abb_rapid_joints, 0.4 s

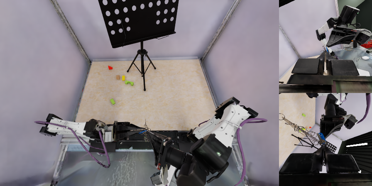R joints 131 70 78 -51 60 -78, -39 -4 373, 41 85 -35, -26 47 84, 2. L joints -96 30 22 35 0 18, -15 30 357, -9 -89 44, -96 -3 -27, 2. Camera -111 19 860, 48 3 -87, 0 -100 -4
T_ROB_R: MoveAbsJ [131.1,70.3,77.8,-50.6,60.4,-78.1], vmax, fine, tool0;
T_ROB_R: g_MoveTo 1.5;
T_ROB_L: MoveAbsJ [-96.4,30.3,21.6,34.6,0.3,17.5], vmax, fine, tool0;
T_ROB_L: g_MoveTo 2.0;

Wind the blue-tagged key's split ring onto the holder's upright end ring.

T_ROB_R: MoveAbsJ [131.1,70.3,77.8,-50.6,60.3,-78.2], vmax, fine, tool0;
T_ROB_R: g_MoveTo 0.0;
T_ROB_L: MoveAbsJ [-96.6,30.3,21.6,34.5,0.1,17.5], vmax, fine, tool0;
T_ROB_L: g_MoveTo 0.0;
